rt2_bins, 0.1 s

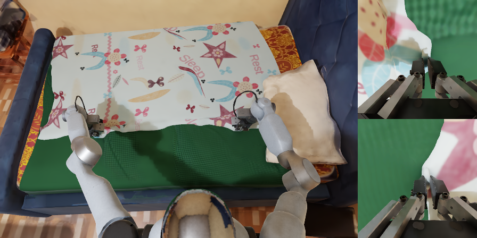R 600 -225 237, 9 23 -97, 99 3 10, 9. L 561 594 238, 6 0 -100, -100 -5 -6, 9. Camera 6 -2 1519, 46 8 -89, 3 -100 -8

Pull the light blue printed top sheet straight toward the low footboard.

0 128 128 128 128 128 129 255 128 127 129 128 128 128 255
